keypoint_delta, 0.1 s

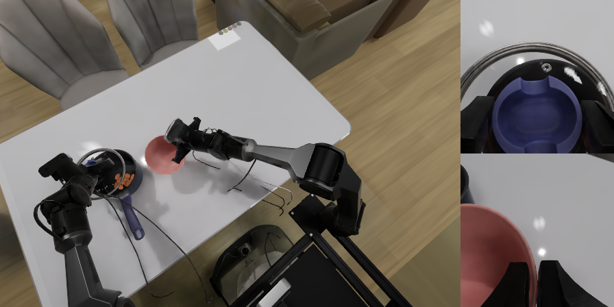R -181 644 287, -75 57 33, 37 -5 93, 5. L -407 612 168, -37 76 53, 81 -3 59, 58. Camera 779, 1 94 34, 100 -1 0

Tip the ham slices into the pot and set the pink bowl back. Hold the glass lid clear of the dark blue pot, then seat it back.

R496537509518521498519527487 L511522511472500479537497530
